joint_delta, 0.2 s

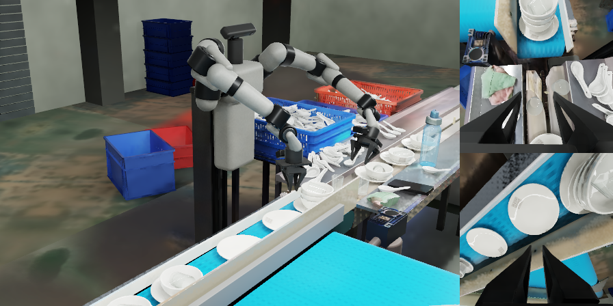R joints -90 55 -101 -95 -13 -18 -53, 431 -222 150, 4 -3 -100, 60 80 0, 19. L joints -40 69 -49 -96 19 -7 -67, 465 218 122, -7 -61 -79, -99 12 0, 56. Torso joints 709. Base. Camera 1206 -1576 835, -57 75 -34, 80 61 0

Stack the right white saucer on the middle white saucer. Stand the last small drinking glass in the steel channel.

R500511500501551543468501 L478490486473468532495501
